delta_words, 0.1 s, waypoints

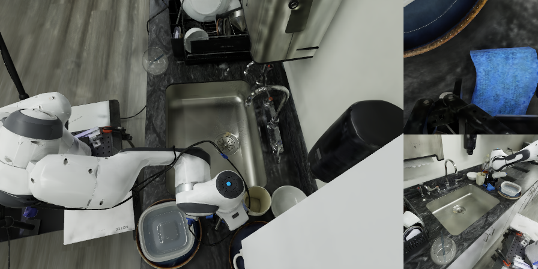R 50 956 173, -3 100 -1, 24 2 97, 87. Camera 974, -1 89 45, 100 1 0

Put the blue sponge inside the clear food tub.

R right 6 down 4 tipright 2 close 39
